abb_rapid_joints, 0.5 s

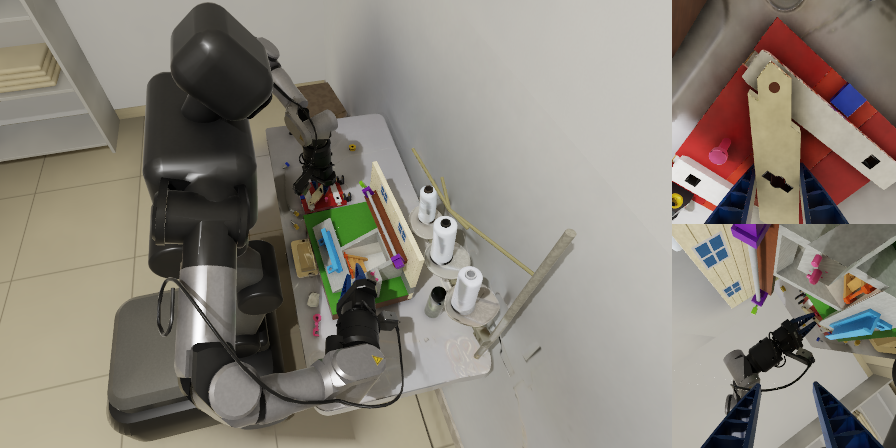R joints 11 -71 10 -97 32 -63 98, 266 -209 222, 23 93 -29, -53 -13 -84, 39. L joints -42 63 -67 -114 -125 -68 -17, 276 237 32, 2 -2 -100, -69 72 -3, 28. Camera 115 -677 1085, 14 58 -80, 97 -23 0
T_ROB_R: MoveAbsJ [10.6,-71.0,10.3,-97.4,31.9,-62.6,98.0], vmax, fine, tool0;
T_ROB_R: g_MoveTo 38.7;
T_ROB_L: MoveAbsJ [-41.6,63.1,-67.1,-113.8,-125.3,-68.4,-17.4], vmax, fine, tool0;
T_ROB_L: g_MoveTo 28.4;

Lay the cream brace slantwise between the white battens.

T_ROB_R: g_MoveTo 39.4;
T_ROB_L: MoveAbsJ [-41.3,62.5,-67.4,-112.8,-125.8,-67.7,-17.0], vmax, fine, tool0;
T_ROB_L: g_MoveTo 0.0;
